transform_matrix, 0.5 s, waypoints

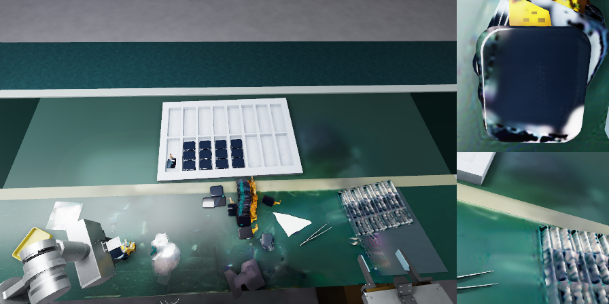R 315 -406 189, 93 1 -36, 12 -96 27, 82. L 355 319 49, 0 0 -100, -88 -48 1, 53. Camera 342 -12 770, 43 -4 -90, -3 -100 3
right matrix: 0.341 0.119 0.932 0.315 0.292 -0.956 0.015 -0.406 0.894 0.267 -0.361 0.189; gripper: 0.082
left matrix: 0.483 -0.876 -0.004 0.355 -0.876 -0.483 -0.003 0.319 0.001 0.005 -1.000 0.049; gripper: 0.053

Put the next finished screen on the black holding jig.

right matrix: 0.343 0.118 0.932 0.315 0.292 -0.956 0.014 -0.406 0.893 0.267 -0.362 0.189
left matrix: 0.485 -0.874 -0.006 0.352 -0.875 -0.485 -0.005 0.319 0.002 0.008 -1.000 0.042; gripper: 0.052
